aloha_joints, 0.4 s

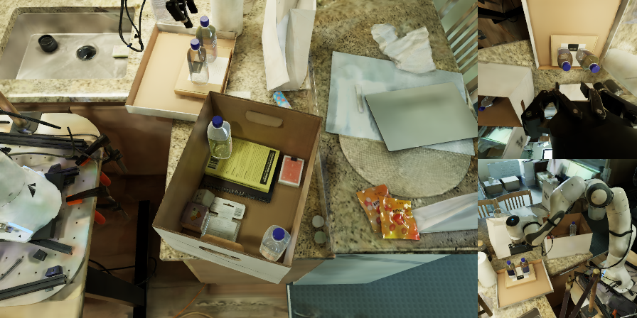R joints 25 23 31 -111 -39 132 94, 420 484 299, 29 -7 -95, 24 97 0, 58. Camera 499 -314 976, 3 45 -89, 100 -7 1
[0.434, 0.398, 0.542, -1.939, -0.681, 2.296, 1.642, 0.65]

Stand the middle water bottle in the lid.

[0.437, 0.404, 0.541, -1.934, -0.683, 2.295, 1.645, 0.65]
